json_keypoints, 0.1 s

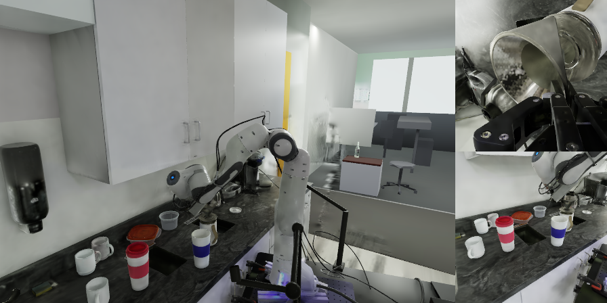R 454 -73 213, -5 -71 -70, 45 61 -65, 8. Camera -98 1135 817, 31 -92 -22, -95 -32 0
{"arm": {"points": [459.8, 12.5, 297.6, 447.9, -81.3, 222.5, 460.5, -64.2, 204.3]}}

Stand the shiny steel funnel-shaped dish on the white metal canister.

{"arm": {"points": [457.5, 10.7, 284.5, 448.2, -80.3, 206.2, 457.4, -67.6, 193.0]}}
